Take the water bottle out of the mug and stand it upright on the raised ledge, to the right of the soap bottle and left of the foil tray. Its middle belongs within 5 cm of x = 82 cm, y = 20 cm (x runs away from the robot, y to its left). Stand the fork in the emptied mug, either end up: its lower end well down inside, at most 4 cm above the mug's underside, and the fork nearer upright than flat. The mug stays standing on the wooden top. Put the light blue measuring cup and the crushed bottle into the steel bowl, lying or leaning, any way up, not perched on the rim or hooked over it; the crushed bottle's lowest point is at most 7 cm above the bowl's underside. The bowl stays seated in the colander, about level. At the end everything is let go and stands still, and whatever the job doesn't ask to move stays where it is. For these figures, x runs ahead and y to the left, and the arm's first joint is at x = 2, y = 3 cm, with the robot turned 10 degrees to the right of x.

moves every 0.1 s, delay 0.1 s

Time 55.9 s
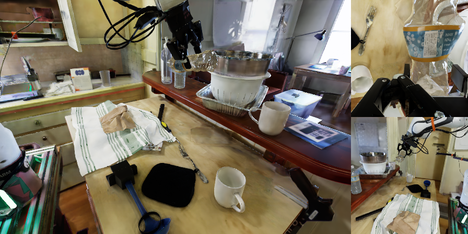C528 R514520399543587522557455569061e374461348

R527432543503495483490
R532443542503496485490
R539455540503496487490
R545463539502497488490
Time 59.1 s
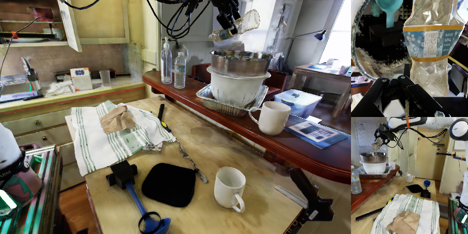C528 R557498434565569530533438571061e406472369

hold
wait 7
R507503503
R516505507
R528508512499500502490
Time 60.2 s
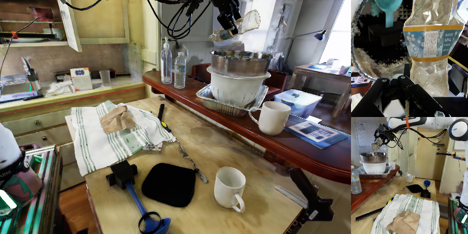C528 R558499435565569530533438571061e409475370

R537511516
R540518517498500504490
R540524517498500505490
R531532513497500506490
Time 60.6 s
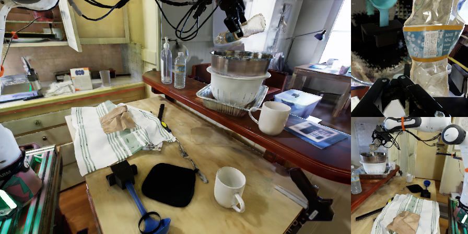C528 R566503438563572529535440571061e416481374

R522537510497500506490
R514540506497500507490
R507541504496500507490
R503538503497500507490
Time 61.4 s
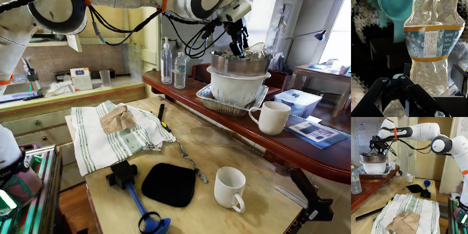C528 R572525440554580525542448575061e427492378

R499515500499500503490
R499513500499500503490
R498510501
R498510500
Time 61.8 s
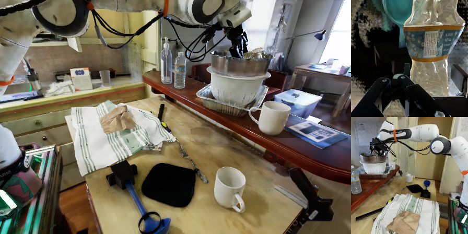C528 R572529440553581525542449575061e428494379

R498510500499500503490
R498511500499500503490
R498511500499500503490
R498509500
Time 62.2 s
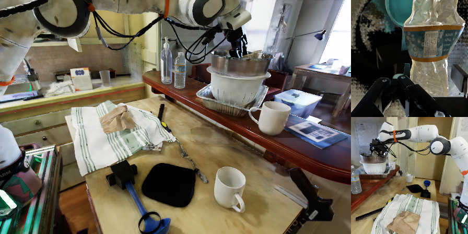C528 R572531440552582524543450575061e428494379

R498506500
R498504500
R498502500
R498502500
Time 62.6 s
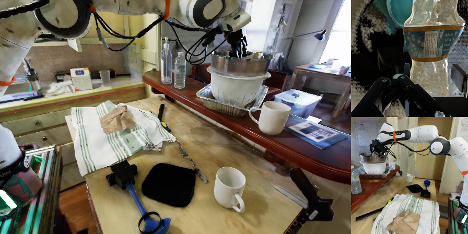C528 R572532440552582524543450575061e428495379

R498502500
R498502501499500501518
R499501501499500501518
R500501501500500500518
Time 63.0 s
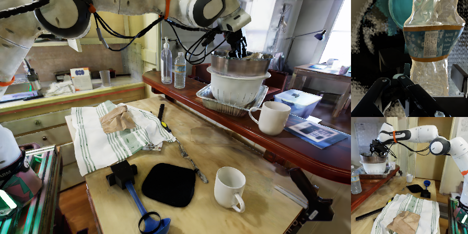C528 R571532440551583524544451576067e428495379

R501500500500500500511
hold
hold
hold
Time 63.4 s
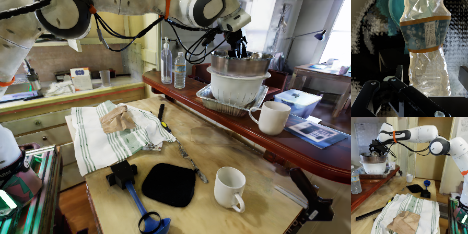C528 R571532440551583524544451576079e429495379

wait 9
R499489500500500498500
R499477500501500497500
R496460499502500495500
R492448497503500495500
R476445489504501498474
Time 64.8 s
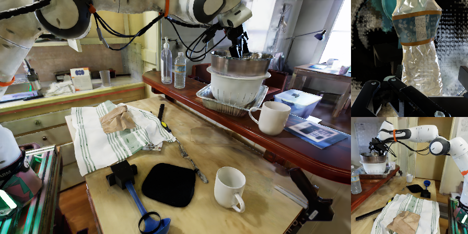C528 R572525441554580525542448575079e427493378

R460448482504501502474
R449464475503501506462
R443479471503501509472
R450493475502501509481
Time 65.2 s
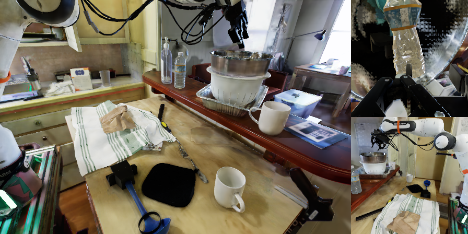C528 R564509436554580528543446573047e421485375

R451502474502501509485
R451506472502502509493
R449508469503502510491
R447507466503503510500
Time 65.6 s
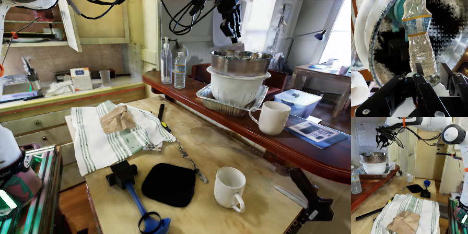C528 R554509430548583529548448571030e412476370

R446507463504503510500
R446507462504503510500
R446510462504503510500
R448512461503503510500
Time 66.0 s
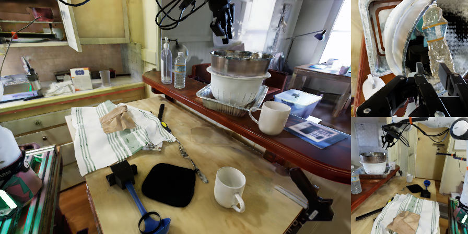C528 R543509421541586530555450567028e404470364

R450515461503503510500
R452518461503504511500
R456522460503504511500
R459525460504505511500
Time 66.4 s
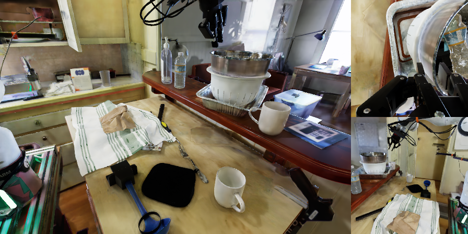C528 R532512411532589531562455564028e396466359

R463530460504505511500
R466533461503505511500
R470536463503505510500
R473538465503505510500
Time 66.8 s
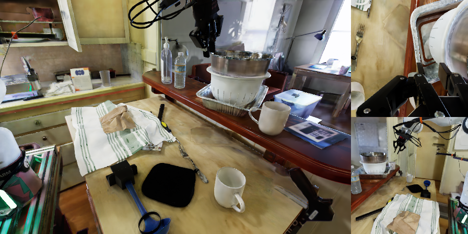C528 R525522399523592532571462560028e392464355

R476540468503505510500
R479541469503505510500
R482541470502505510500
R485542471502505510500
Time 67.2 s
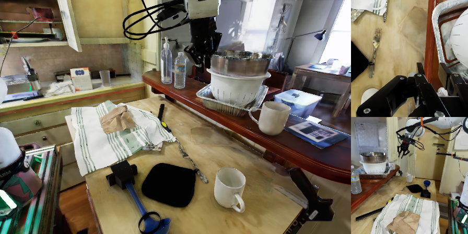C528 R521532392516593533576467556028e392464354

R489544472502505510500
R491545473502505510500
R493547473502505510500
R494547473502505510500
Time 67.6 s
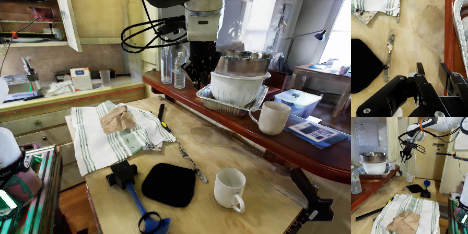C528 R519544385508594534581474552028e395465354

R495546474501505509500
R496546475501505509500
R496546477501505509500
R497547478501504510500
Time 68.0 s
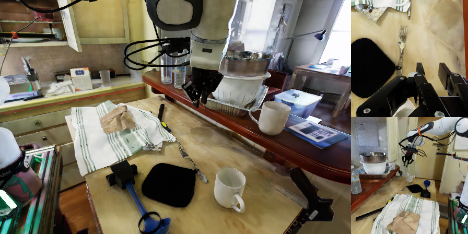C528 R519557378501594535585481549028e401467354

R499547479501504510500
R502547480501504509500
R506546483501503509500
R508546485500503508500
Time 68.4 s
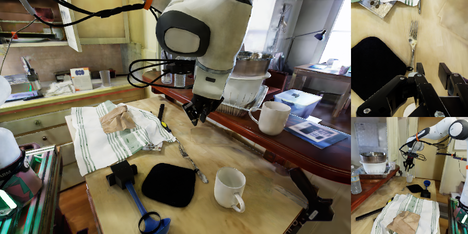C528 R518571374493593536588489546028e409472355

R510547488500502508500
R511547490500502508500
R510548494500501507500
R508547496499501506500
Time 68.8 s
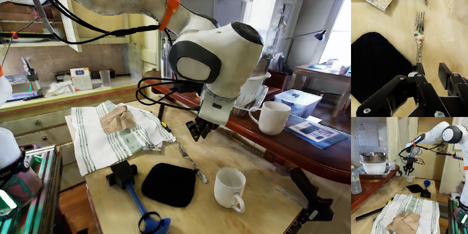C528 R521586372486592537589496545028e419478356

R506534497499501504500
R503529500499501503500
R502524501
R501522501
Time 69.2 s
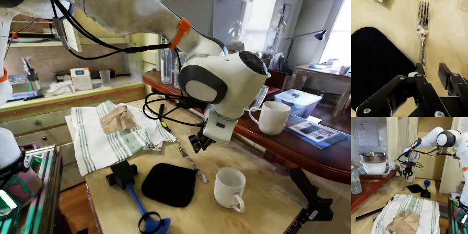C528 R521595373482591537589499546028e425483357

R501520500
R502519500
R501516500
R501514500
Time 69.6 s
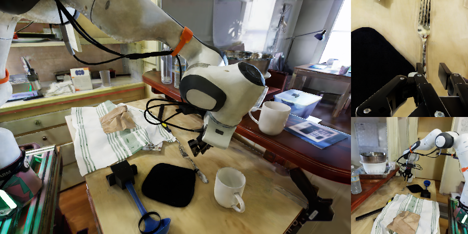C528 R521600374481591537589500546028e427485358

R500513499
R500513499
R499513499
R498512498
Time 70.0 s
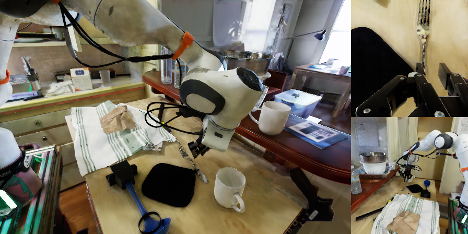C528 R521602375481591537589500546028e428486358

R498509497
R498507496
R498505496
R498504496
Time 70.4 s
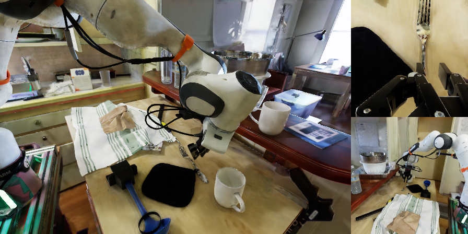C528 R521604375481591537589500546028e428487358

R497503497
R497501498
R497499499
R498497500
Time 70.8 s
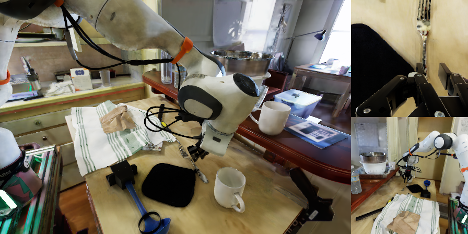C528 R521606374482592536589499545028e428487358

R498496500
R498496500
R499497500
hold
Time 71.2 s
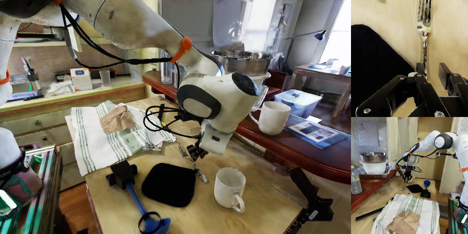C528 R521605375483592536589499545028e427486358

hold
hold
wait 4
R500509504
R499517507500499501500
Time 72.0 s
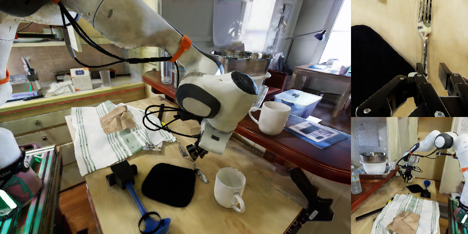C528 R520605375483592536589499545028e427486359

R500517507
R501521508
R502521508
R502519507
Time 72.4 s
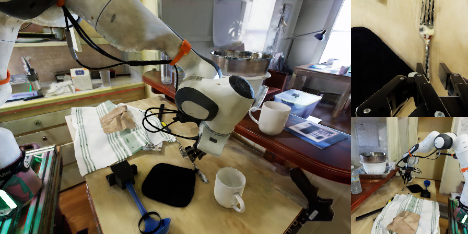C528 R519609377482592536589500545028e428487360

R501517507
R501515507
R501514506
R502511505
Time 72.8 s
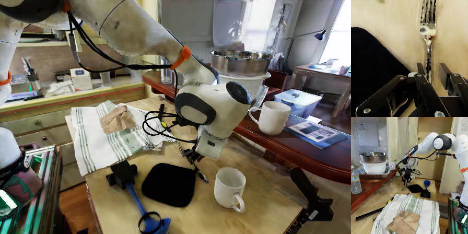C528 R519612378482592535590501544028e429488360

R502511505
R502512506
R502513506
R502512506
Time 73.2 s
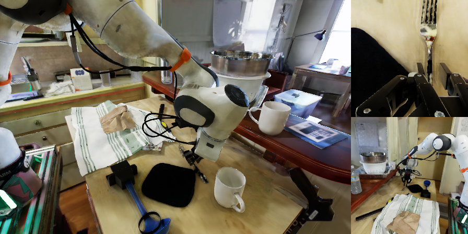C528 R518614378482592535590501544028e430489361

R502510505
R502507504
R503506503
R503505503
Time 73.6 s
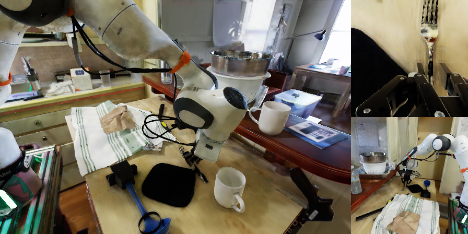C528 R518616379482592535590501544028e430490361

R503505503
R503504503
R503503501501499500473
R503501500501500500473
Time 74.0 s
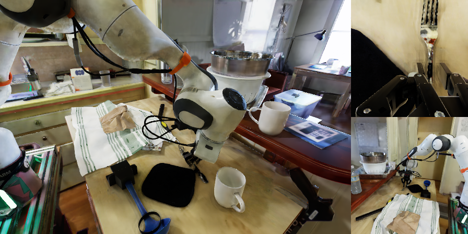C528 R518617380482592536589500545025e430490361

R503500499501500500476
R503499499501500500485
R502499500500500500493
R501499501500500500493
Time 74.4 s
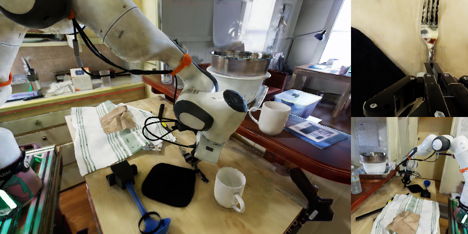C528 R519617379482591536589500545008e431490361

R500499501500500500493
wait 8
R505498504
R512497507
R514488508
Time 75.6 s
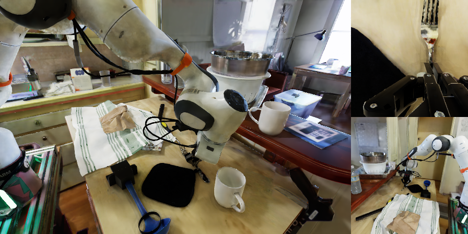C528 R520616380483592536589499546008e431491360

R514480509
R509463506
R505449504
R500434499498501502493
